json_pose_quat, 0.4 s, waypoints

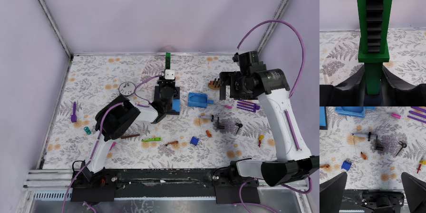R 258 -268 280, 54 0 -84, 0 -100 0, 87. L 460 -21 143, 100 -7 3, -7 -100 2, 22. Camera -192 20 958, 51 0 -86, -1 -100 0
{"right": {"position": [0.258, -0.268, 0.280], "rotation": [0.000, -0.960, -0.002, -0.279], "gripper": 0.087}, "left": {"position": [0.460, -0.021, 0.143], "rotation": [0.030, 0.698, -0.018, 0.715], "gripper": 0.022}}

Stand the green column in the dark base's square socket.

{"right": {"position": [0.258, -0.268, 0.279], "rotation": [0.000, -0.960, -0.002, -0.281]}, "left": {"position": [0.461, -0.023, 0.122], "rotation": [0.021, 0.717, -0.028, 0.696], "gripper": 0.011}}
